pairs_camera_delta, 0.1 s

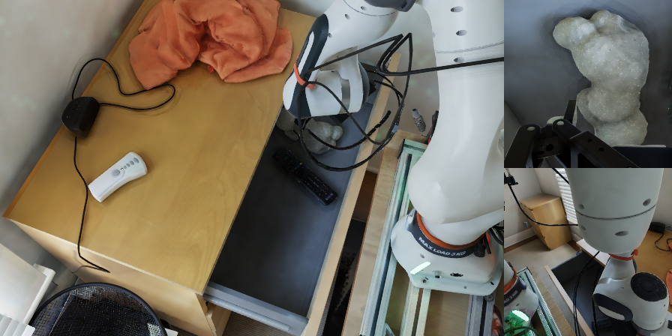R 167 -141 1352, -6 40 91, -68 65 -34, 88. Camera 1001, 0 -46 -89

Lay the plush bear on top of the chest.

position x=-2 y=+5 z=+8 rotation rx=-0.1 ry=-0.5 rz=-0.4 grip=-1
